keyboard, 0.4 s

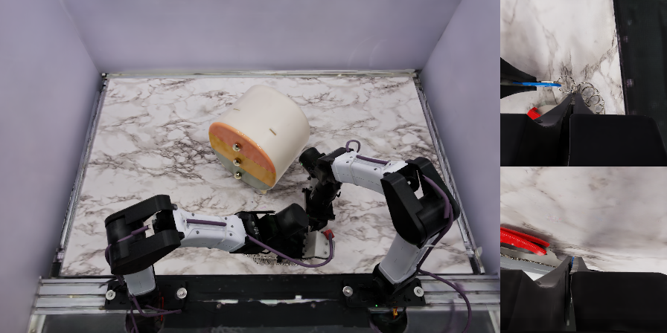R 160 939 326, -22 94 -27, 97 19 -14, 3. L 137 924 265, 72 70 -2, -14 11 -98, 3. Camera 965, 0 87 49, 100 0 0

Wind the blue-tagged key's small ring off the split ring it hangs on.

R> d1 f2 x3 L> d2 r1 w1 i1 q1 j8 x3
